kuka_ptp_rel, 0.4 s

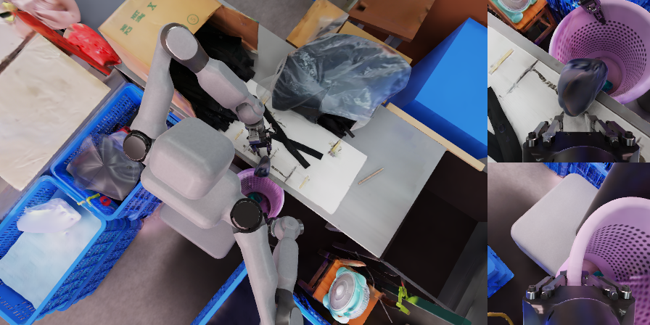R joints -153 40 66 137 -40 30 -51, 3 -252 -93, -14 37 -92, 76 63 14, 14. L joints 126 79 -81 -112 -52 5 27, 264 -130 22, -21 -42 -88, -61 76 -22, 32. Camera -9 -201 1372, 14 10 -98, 56 -83 0

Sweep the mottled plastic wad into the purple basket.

R: GRIP(0.0)
L: PTP_REL {A1 2.81, A2 1.02, A3 -3.69, A4 -1.48, A5 7.95, A6 0.21, A7 -0.60}
L: GRIP(32.2)
